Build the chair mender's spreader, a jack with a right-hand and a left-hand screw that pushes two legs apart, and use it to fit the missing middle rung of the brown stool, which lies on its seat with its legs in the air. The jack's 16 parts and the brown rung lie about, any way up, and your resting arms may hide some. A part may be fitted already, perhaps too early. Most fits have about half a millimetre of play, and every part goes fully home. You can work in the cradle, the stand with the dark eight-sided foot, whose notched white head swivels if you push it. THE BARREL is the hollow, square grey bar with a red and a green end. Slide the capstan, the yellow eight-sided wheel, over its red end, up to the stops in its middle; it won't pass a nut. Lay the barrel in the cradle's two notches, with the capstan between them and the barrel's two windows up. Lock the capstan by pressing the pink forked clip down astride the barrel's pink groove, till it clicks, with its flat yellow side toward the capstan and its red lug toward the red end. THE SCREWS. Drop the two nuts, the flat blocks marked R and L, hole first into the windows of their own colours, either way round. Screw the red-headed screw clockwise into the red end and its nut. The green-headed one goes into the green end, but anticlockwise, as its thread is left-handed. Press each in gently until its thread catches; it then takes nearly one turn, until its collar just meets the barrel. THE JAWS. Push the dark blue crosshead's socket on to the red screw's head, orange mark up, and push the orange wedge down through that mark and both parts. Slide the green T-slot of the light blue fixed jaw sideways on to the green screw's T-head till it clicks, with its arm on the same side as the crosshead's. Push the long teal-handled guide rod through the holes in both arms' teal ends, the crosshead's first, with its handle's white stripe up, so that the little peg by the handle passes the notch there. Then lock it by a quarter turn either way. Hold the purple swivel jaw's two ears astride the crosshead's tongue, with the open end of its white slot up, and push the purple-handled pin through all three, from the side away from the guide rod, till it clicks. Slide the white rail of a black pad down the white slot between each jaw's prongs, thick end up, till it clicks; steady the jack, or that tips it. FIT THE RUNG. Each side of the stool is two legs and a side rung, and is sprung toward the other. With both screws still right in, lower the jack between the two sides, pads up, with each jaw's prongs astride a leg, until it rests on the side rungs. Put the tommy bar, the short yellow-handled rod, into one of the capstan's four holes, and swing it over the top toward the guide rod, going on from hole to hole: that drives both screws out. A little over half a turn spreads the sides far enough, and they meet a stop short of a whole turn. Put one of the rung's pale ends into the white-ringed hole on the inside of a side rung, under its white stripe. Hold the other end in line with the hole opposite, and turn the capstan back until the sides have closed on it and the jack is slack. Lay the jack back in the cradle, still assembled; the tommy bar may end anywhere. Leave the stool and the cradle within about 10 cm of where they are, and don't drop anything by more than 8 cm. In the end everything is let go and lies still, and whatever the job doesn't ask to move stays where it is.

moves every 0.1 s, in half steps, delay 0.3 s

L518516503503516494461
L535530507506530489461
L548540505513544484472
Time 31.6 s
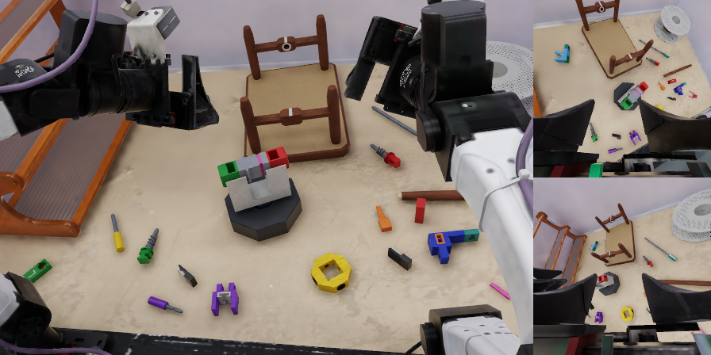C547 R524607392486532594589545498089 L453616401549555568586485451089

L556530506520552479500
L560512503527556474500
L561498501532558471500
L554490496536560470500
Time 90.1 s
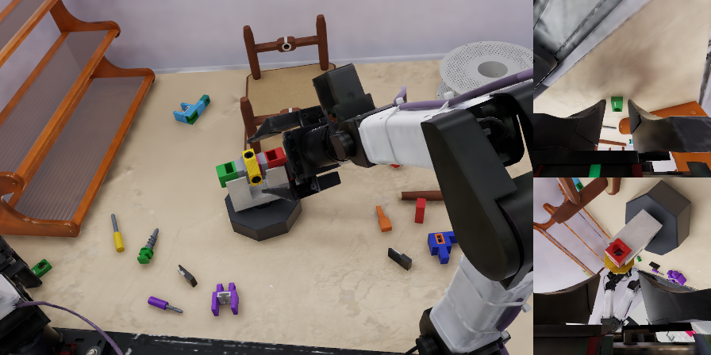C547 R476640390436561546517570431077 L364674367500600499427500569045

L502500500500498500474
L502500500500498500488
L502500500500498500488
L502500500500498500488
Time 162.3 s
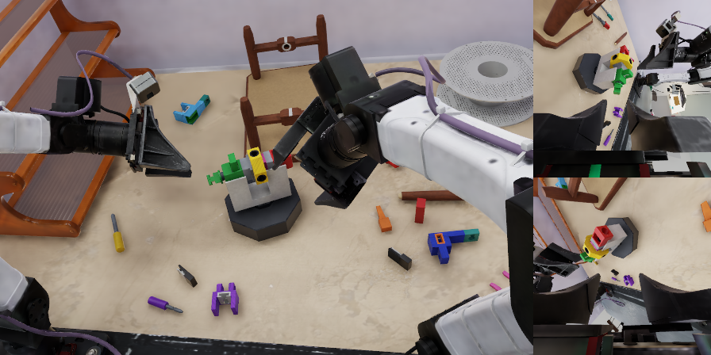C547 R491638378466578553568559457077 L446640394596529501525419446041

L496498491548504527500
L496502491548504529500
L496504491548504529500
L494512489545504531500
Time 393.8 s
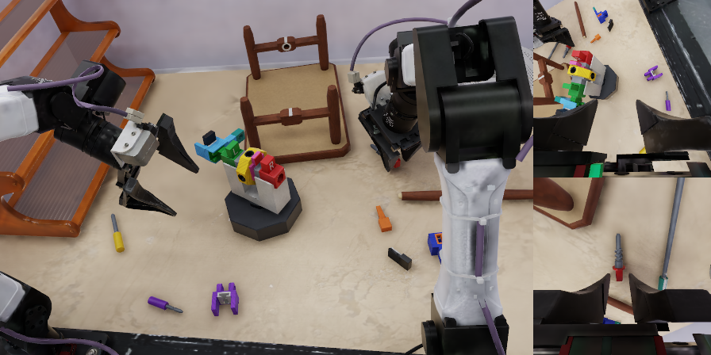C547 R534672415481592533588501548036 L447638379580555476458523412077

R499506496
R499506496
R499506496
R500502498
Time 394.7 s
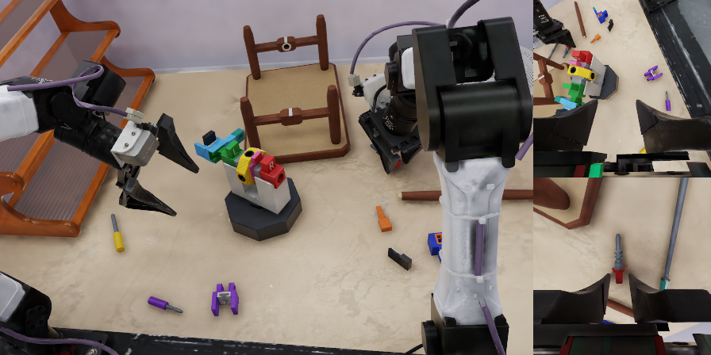C547 R534674415481592533588501548036 L447638379580555476458523412077

R499502496498500500490
R499502496498500500490
R499502496498500500490
R499486496
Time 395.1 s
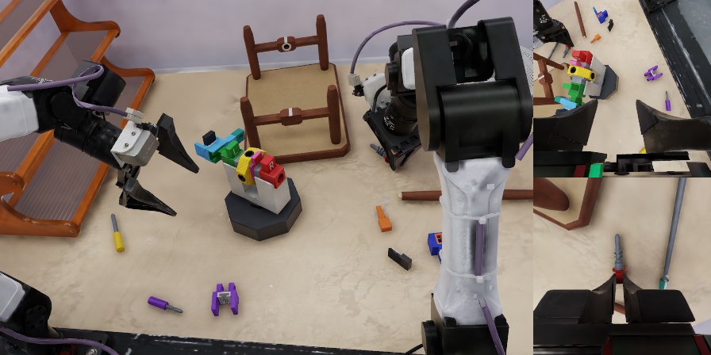C547 R534674415481592534588500548012 L447638379580555476458523412077

R499470496
R499454496
R500440498
R500440502
R501444508
R501452508506500499490
R501456508506500499490
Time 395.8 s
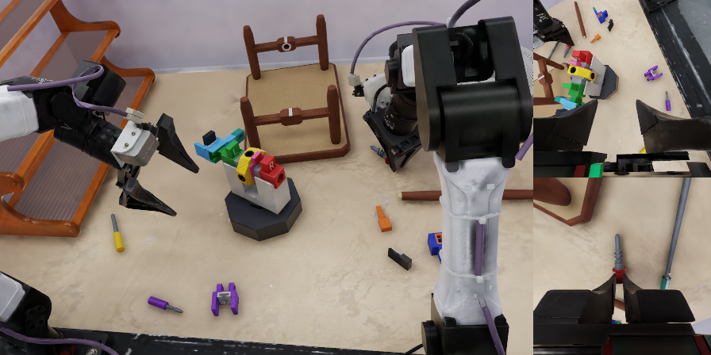C547 R534673414481593531588502548012 L447638379580555476458523412077

R502454513508500499490
R501456514510500500490
R502466513508500499490
R501482506
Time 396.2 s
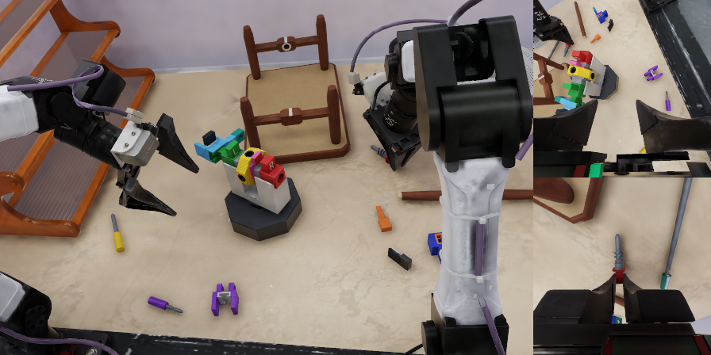C547 R534671413481594529588503548012 L447638379580555476458523412077

hold
R501510496
R501512496
R500510498
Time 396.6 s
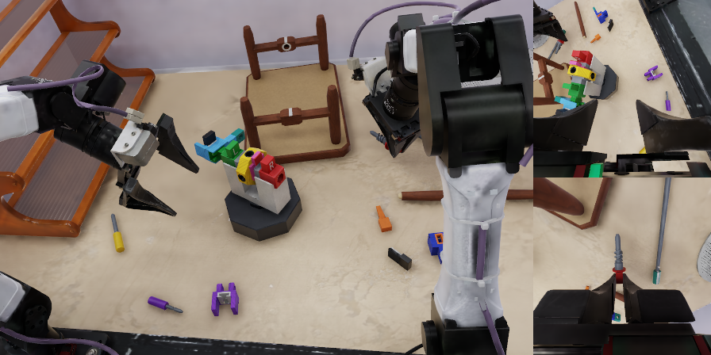C547 R534665415481592534588500548012 L447638379580555476458523412077

R500510498
R500510498
R500510498
R500510498
R500510498
R500510498
R500510498
R500508498
R500508500
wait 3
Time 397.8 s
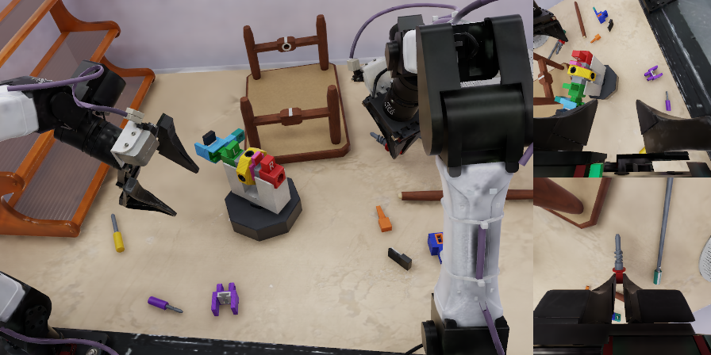C547 R534666415481592533588501548012 L447638379580555476458523412077

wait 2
R485460495497494506490
R472420489494490509490
R449394466488482520490
R431384445483478527490
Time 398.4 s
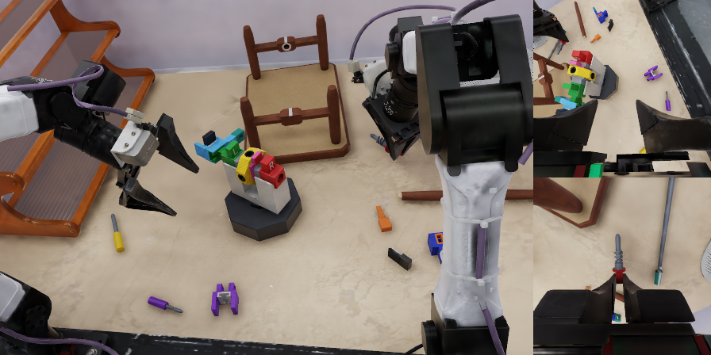C547 R534666415481593532588501548012 L447638379580555476458523412077

R424402417476476532490
R418412404475474534490
R426426415480476529490
R426432417482476531490
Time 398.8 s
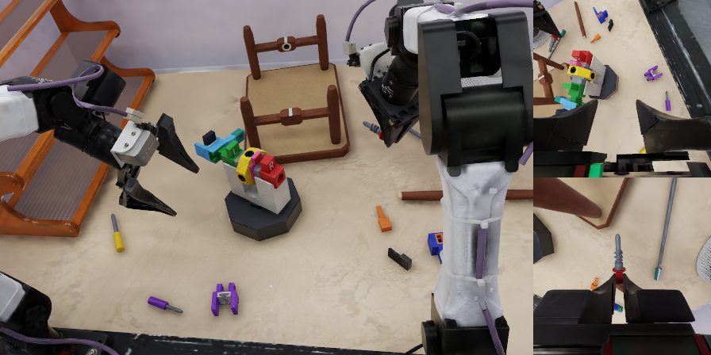C547 R530656413472592527585510552012 L447638379580555476458523412077

R425434419484478534490
R435438431486482530490
R430438426486482532490
R428440418485480536490
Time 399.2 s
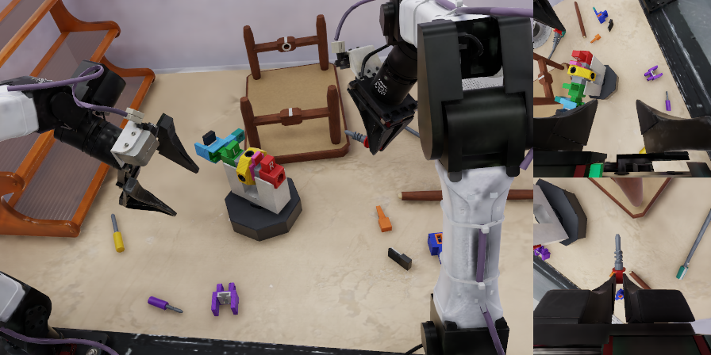C547 R522650403458590513577528557012 L447638379580555476458523412077

R436448427486482530490
R437454421484484532490
R441460424484486532490
R441464422482486533490
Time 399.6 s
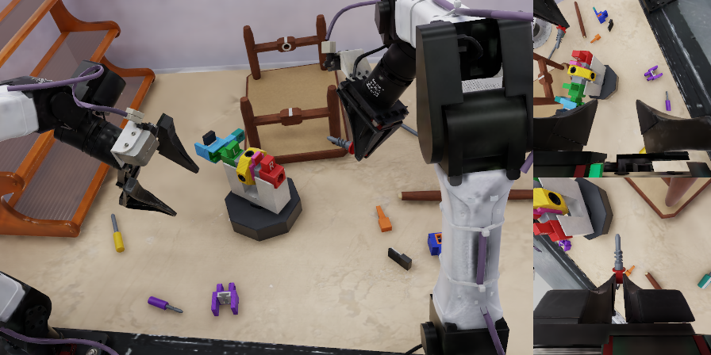C547 R514646396446584504569541560012 L447638379580555476458523412077

R452464438487488526490
R457468445492490523490
R462476450492492521490
R465480449492492521490
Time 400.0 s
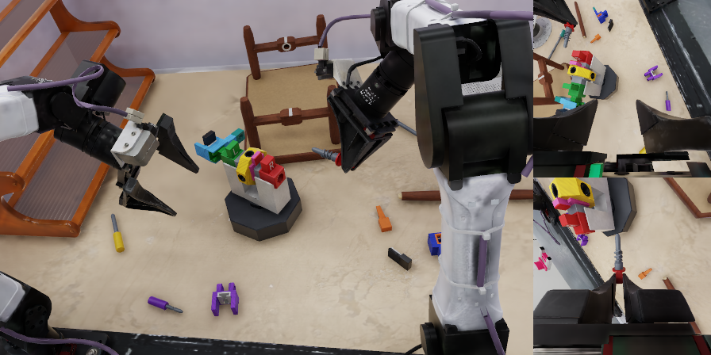C547 R508644388437577495560553559011 L447638379580555476458523412077

R465480457494492519490
R468478462497494518490
R468478466497494516490
R469478468497494516490
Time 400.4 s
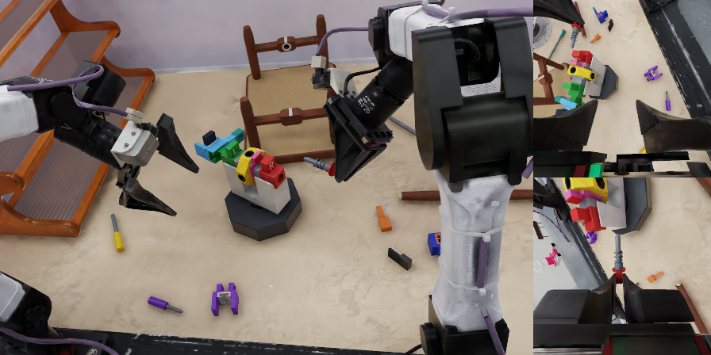C547 R505645384432572490555560557011 L447638379580555476458523412077

R471478470499494516490
R474478473499494514490
R478476476502494513490
R479474482502496511490
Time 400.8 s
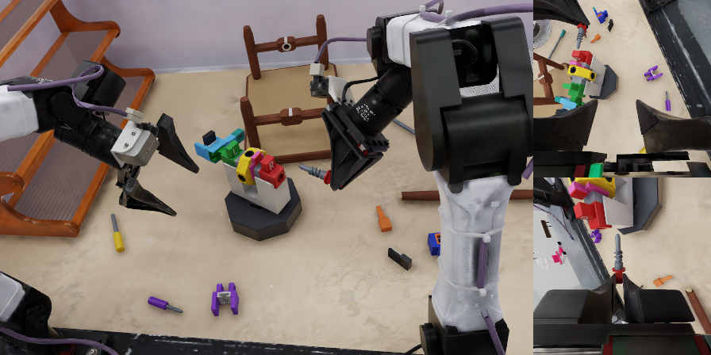C547 R503646381429569487552565556011 L447638379580555476458523412077

R481474482502496509490
R483474483502496509490
R483474481502496509490
R485476483501496506490
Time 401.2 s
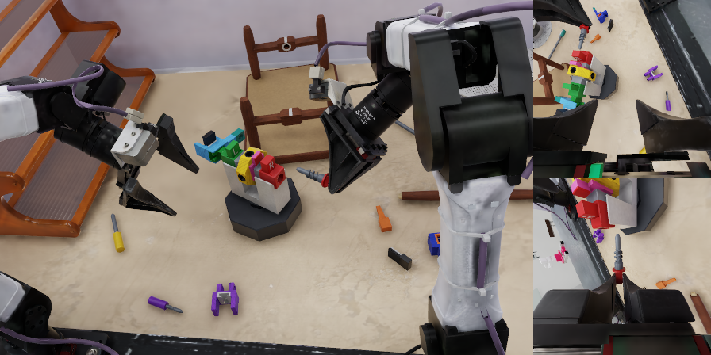C547 R502646380427567486550566556011 L447638379580555476458523412077

R490482486
R496492491
R501500494
hold
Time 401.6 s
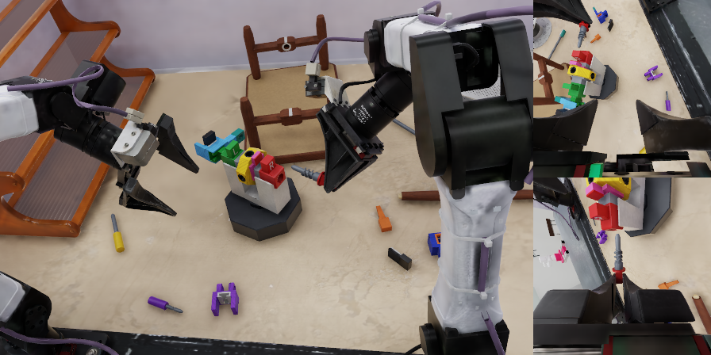C547 R500643378425565487547566558011 L447638379580555476458523412077

hold
R502504502
R502504502
R501504504
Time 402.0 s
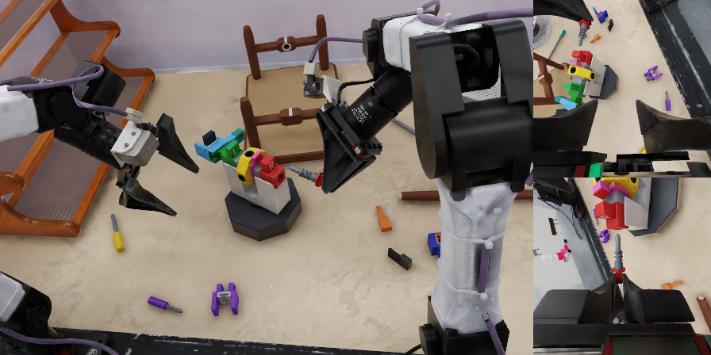C547 R500642377425564485546567558011 L447638379580555476458523412077

R501504504
R501504504
R501502504
R501504504
R501502504
R501502504
R502502502
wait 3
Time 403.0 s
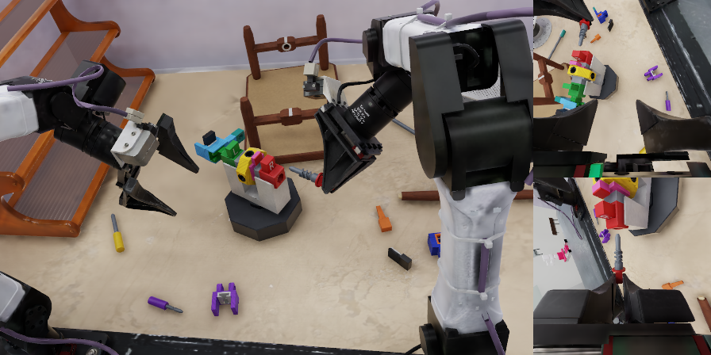C547 R500643377425564485546568557011 L447638379580555476458523412077

R497508495
R494514489
R494516489502498500490
R491520484
R489516484
R487516483
R488510486
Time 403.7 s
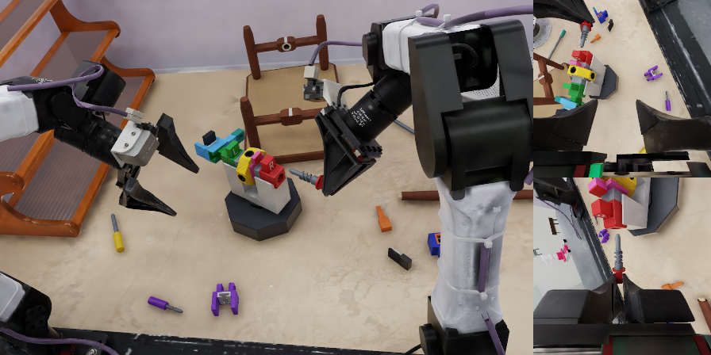C547 R500644377425564485546568557011 L447638379580555476458523412077

R487504494
R484498499
R486496497
R489496496
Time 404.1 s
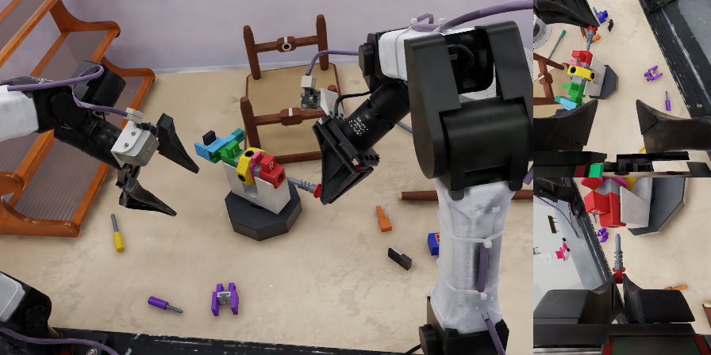C547 R499647375425564483546568557011 L447638379580555476458523412077

R493496495
R495494495
R495494493
R495494493
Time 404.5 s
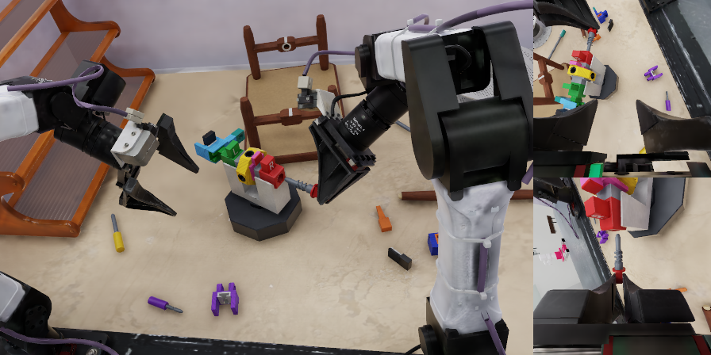C547 R497647376425564484546567558011 L447638379580555476458523412077

R495494493
R495494495
R496494497
hold
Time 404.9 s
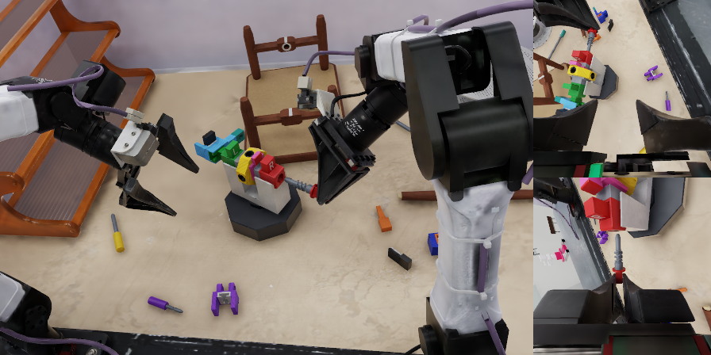C547 R497647376425565484546567558011 L447638379580555476458523412077

hold
hold
hold
R498500502
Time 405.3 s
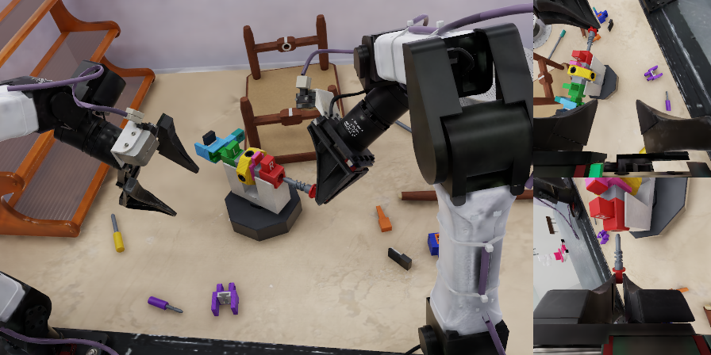C547 R497647375425565485546567559011 L447638379580555476458523412077

R495500503
R495500503498498500490
R493500505
R495500507
R494500509
R494500513
R493500515498498500490
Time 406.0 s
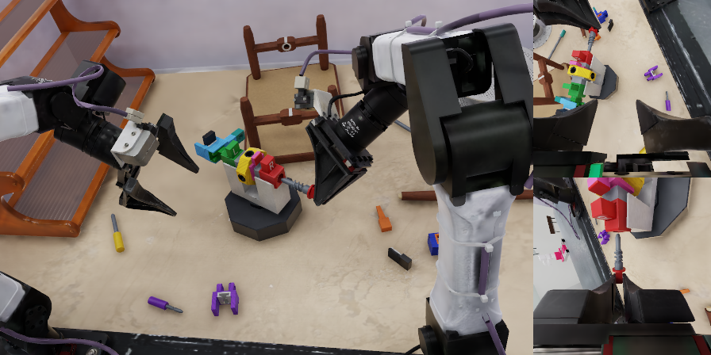C547 R496646375425564484545567559011 L447638379580555476458523412077

R493500515
R493502515
R494506509494500499490
R497506508494500499490
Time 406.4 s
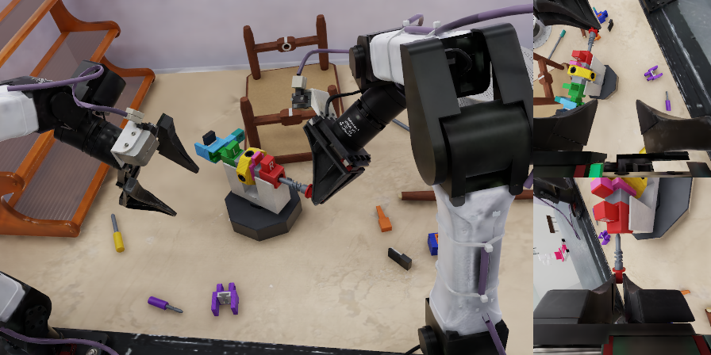C547 R495646375425564484545567559011 L447638379580555476458523412077

R497506508494500499490
R498506510
R498506510
R499506506
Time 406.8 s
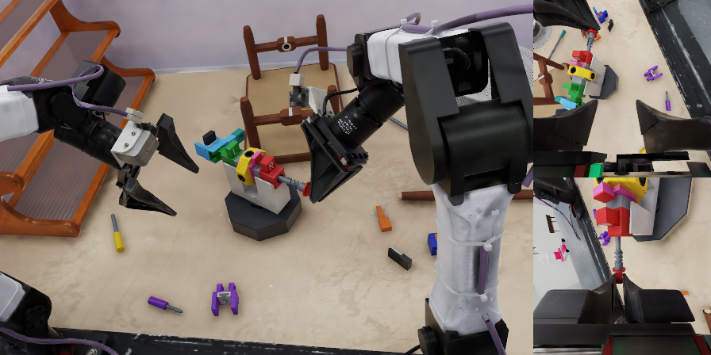C547 R495646376425564484545567560011 L447638379580555476458523412077

hold
hold
hold
hold
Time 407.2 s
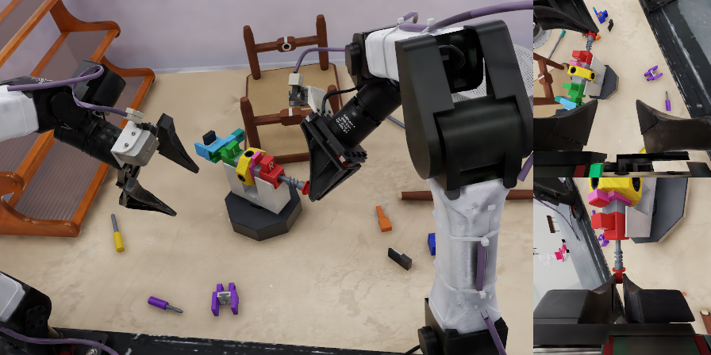C547 R494646377425564483545567559011 L447638379580555476458523412077

hold
hold
R500500502
R497500504
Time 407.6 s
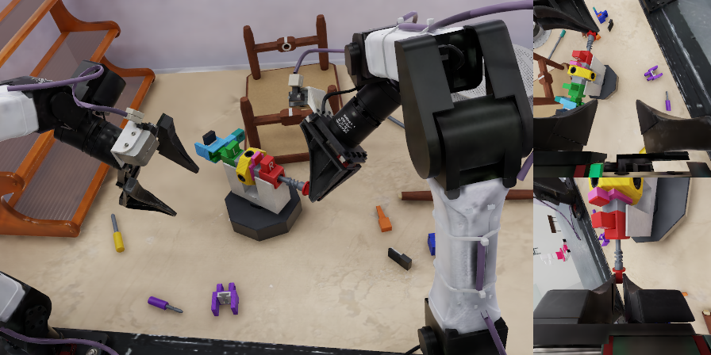C547 R494646377425564483545568558011 L447638379580555476458523412077

R495500505
R493502505
R493502505
R495502505
R495502507
R494502509
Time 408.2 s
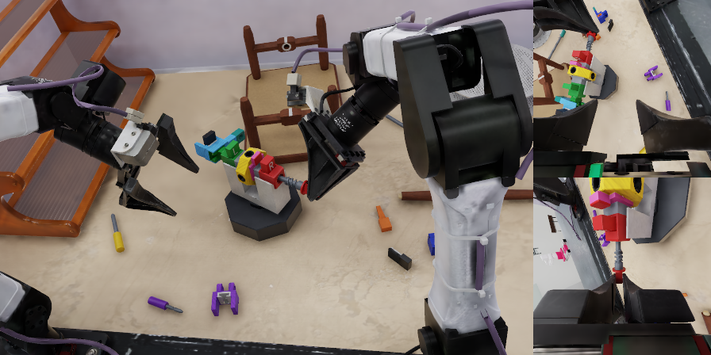C547 R494646377425564482545568558011 L447638379580555476458523412077

R494502509
R494502511
R494502511
R494502511
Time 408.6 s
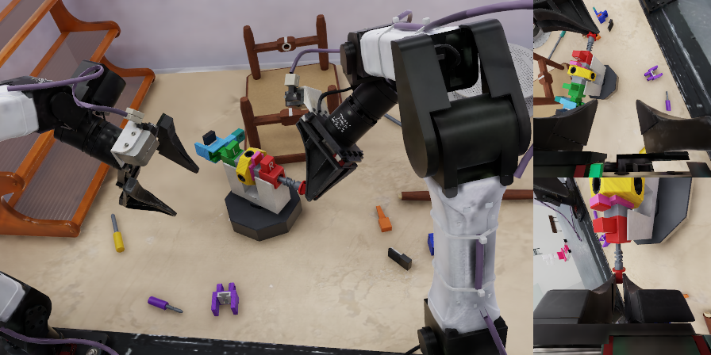C547 R493646377426564482545568557011 L447638379580555476458523412077

R492502511
R492502513
R492502513
R493504515
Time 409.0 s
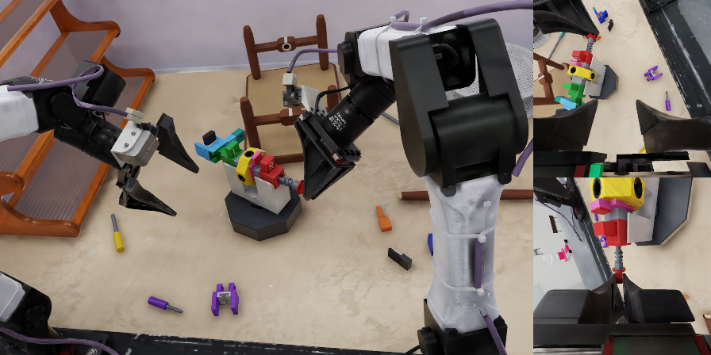C547 R492646378426564481545569557011 L447638379580555476458523412077

R496504513
R496504511
R496504509
R496502509
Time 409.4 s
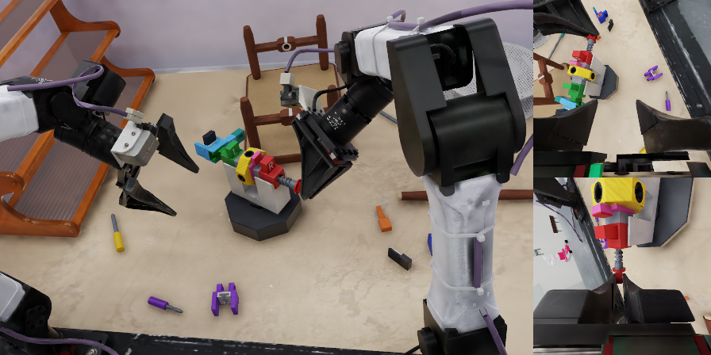C547 R491646378426564481545569557011 L447638379580555476458523412077

R498502510
R499502508
R499502506
hold
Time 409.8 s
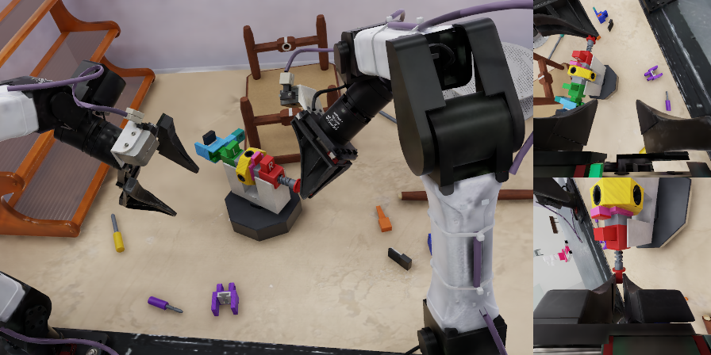C547 R491646379426564482545569557011 L447638379580555476458523412077

hold
hold
hold
R498500500
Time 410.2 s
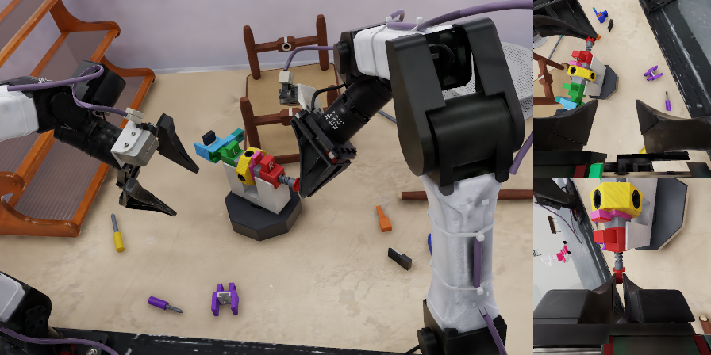C547 R491646379426564483545568558011 L447638379580555476458523412077

R498500502
R495500503
R495500503
R493498505
R493498505
R495498503
hold
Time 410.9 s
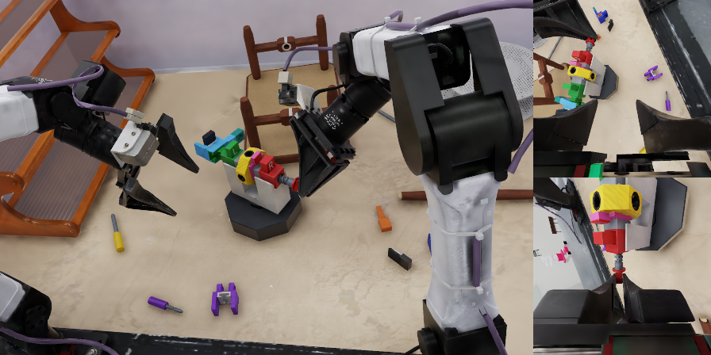C547 R490647380425564483545568558011 L447638379580555476458523412077

hold
hold
R497498504
R495498505
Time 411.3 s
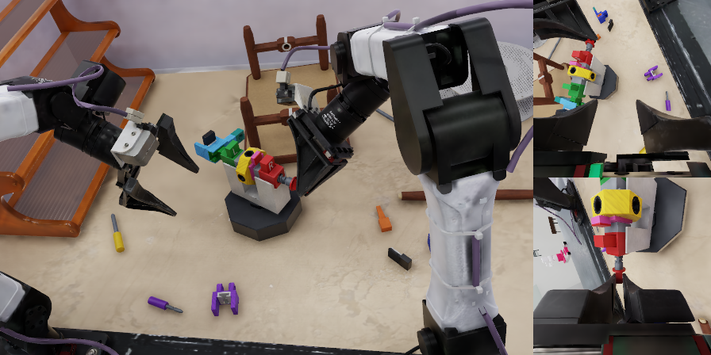C547 R489647380425564483545568558011 L447638379580555476458523412077

R493500507
R493500507
R493500507
R491500506
R491500506
R491500506
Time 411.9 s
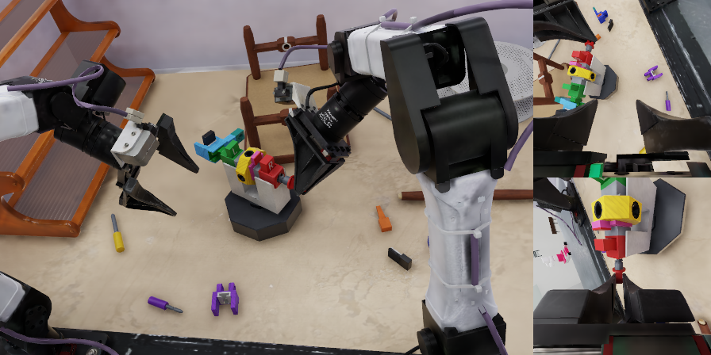C547 R488646381425564482545568558011 L447638379580555476458523412077

R493500507
R493500507
R492500509
R490502508
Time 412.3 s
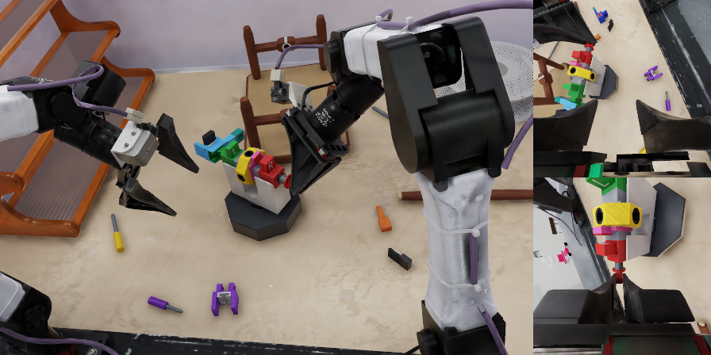C547 R487646382425564482545568558011 L447638379580555476458523412077

R490502508
R490502510
R490502510
R490502510
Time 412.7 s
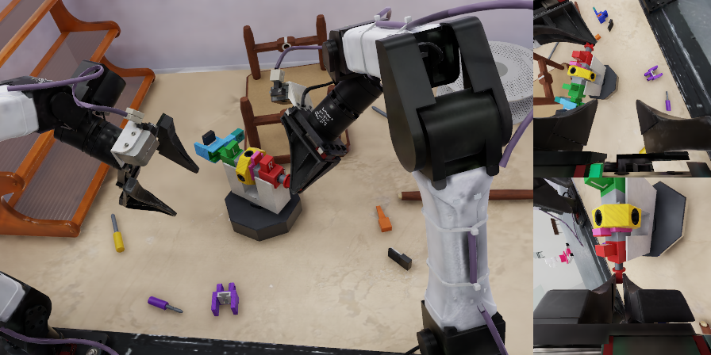C547 R487646382426564481546569556011 L447638379580555476458523412077

R490502510506498499490
R490502510506498499490
R490502510506498501490
R500500500500500500490
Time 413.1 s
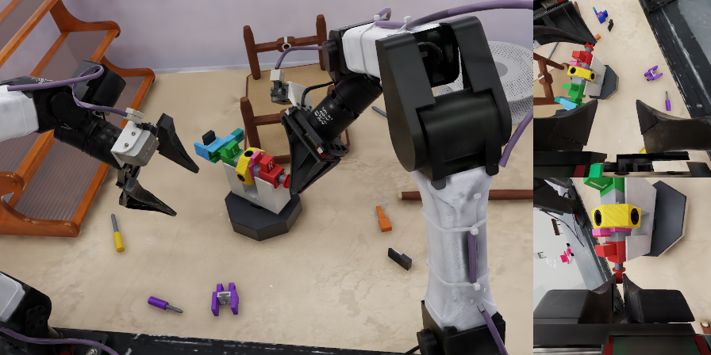C547 R487646382426564481546569555011 L447638379580555476458523412077

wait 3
R500500500500500500536
R500500500500500500536
R500500500500500500532
hold
hold
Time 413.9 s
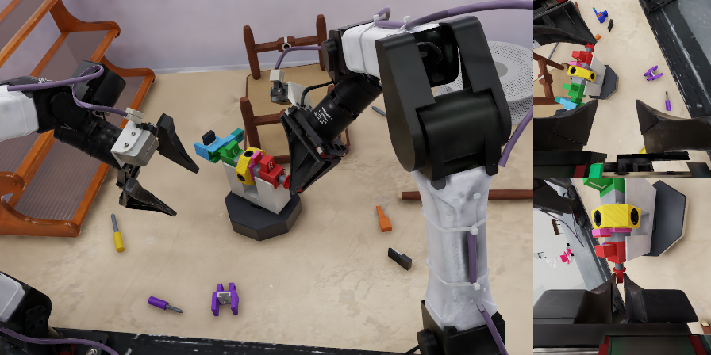C547 R487646382426564481546569555029 L447638379580555476458523412077

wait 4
R500500498521508494500
R500500498547514488500
R500498500570518484500
R499482516593518482500
